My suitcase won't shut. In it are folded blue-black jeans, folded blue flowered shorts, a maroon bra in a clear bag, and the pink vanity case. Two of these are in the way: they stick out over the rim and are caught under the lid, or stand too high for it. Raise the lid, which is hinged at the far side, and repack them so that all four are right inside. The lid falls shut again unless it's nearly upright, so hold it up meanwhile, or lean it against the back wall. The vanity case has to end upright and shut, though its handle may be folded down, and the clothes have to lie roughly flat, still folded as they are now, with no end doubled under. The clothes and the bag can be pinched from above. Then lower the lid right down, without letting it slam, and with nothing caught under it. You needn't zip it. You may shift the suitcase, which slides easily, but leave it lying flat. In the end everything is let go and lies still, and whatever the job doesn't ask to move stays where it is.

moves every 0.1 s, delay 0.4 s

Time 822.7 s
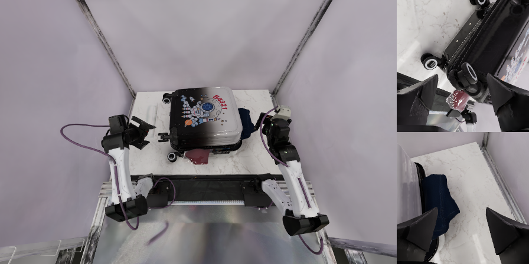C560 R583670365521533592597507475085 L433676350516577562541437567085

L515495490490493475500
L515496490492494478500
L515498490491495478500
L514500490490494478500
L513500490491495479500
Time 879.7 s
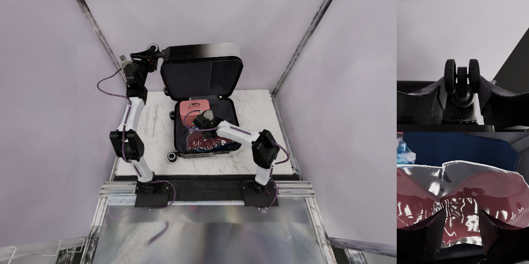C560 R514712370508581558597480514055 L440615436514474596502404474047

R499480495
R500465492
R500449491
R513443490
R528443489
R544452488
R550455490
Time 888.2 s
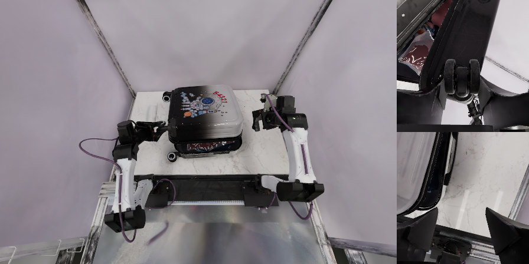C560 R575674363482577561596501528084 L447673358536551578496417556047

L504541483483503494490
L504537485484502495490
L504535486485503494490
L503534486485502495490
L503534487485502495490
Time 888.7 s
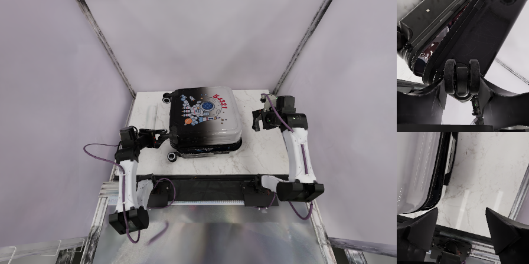C560 R575674363482577561596501528084 L447684353540558571496424565047

L503529488486502495490
L503525489487502495490
L504522490488501495538
L504521490488501495538
L504520490488500494531
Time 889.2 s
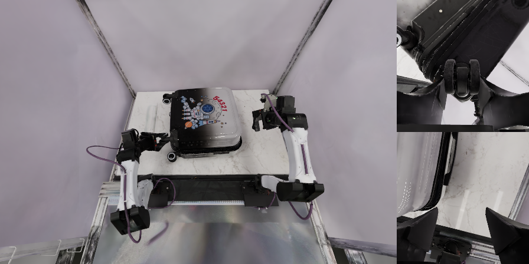C560 R575674363482577561596501528084 L447689351541561568496427568047

L504521490486500493500
L505523488485499493500
L505521488485499494500
L505516487488499495500
L499503483490499496500
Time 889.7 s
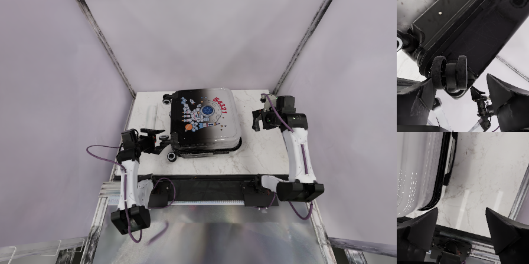C560 R575674363482577561596501528084 L447689352542559569498425566083

L493491478494500497500
L482481474496500498500
L475470472
L481473476501504501500
L492482478500507500500
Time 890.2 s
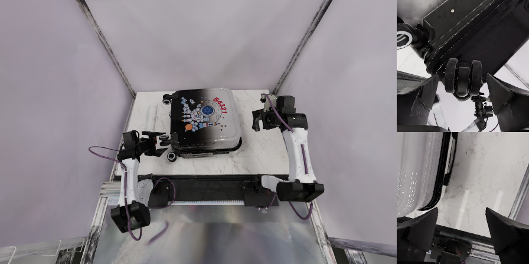C560 R575674363482577561596501528084 L446694349544565562493434575083

L502491482500510499500
L502491486500508499500
L498489490502505501500
L497488492503505501500
L497488493502504501500
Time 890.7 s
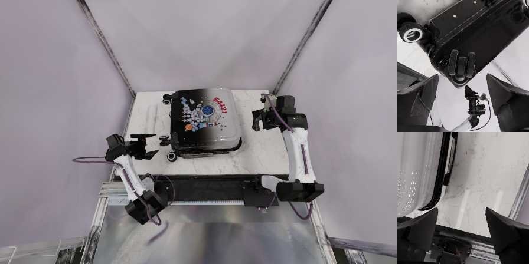C560 R575674363482577561596501528084 L437688343543566562489436576083

L499490494502504501500
L501490496502503501500
L503491496502503501500
L503491498
L502491498
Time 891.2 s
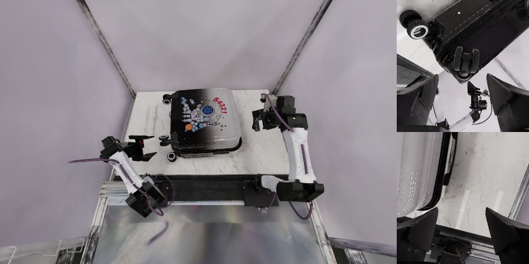C560 R575674363482577561596501528084 L434687341544566561491436576083

L502491499
L502492499
L501496499
L501498499
hold
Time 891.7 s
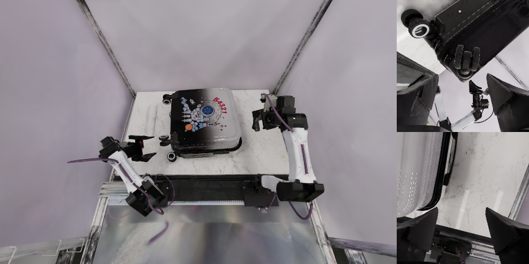C560 R575674363482577561596501528084 L435686340545566561494435576083

hold
hold
hold
hold
hold
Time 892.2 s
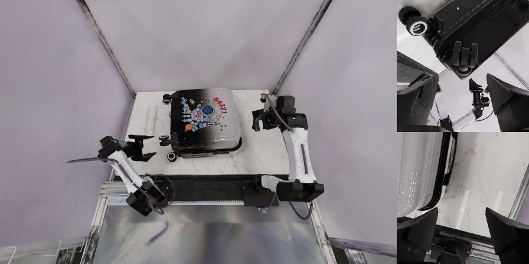C560 R575674363482577561596501528084 L435684340545565561494434575083

hold
hold
hold
hold
hold
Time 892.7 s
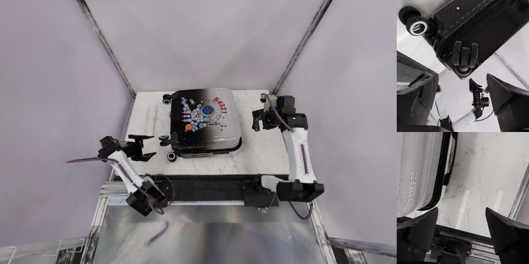C560 R575674363482577561596501528084 L435684340545565561494434575083

hold
hold
hold
hold
hold
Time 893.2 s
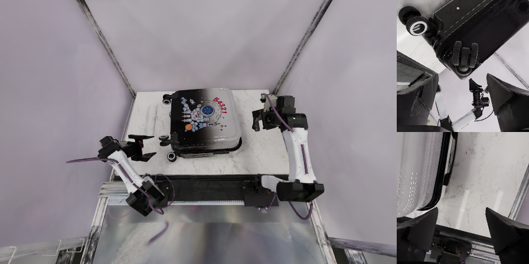C560 R575674363482577561596501528084 L435684340545565561494434575083

done
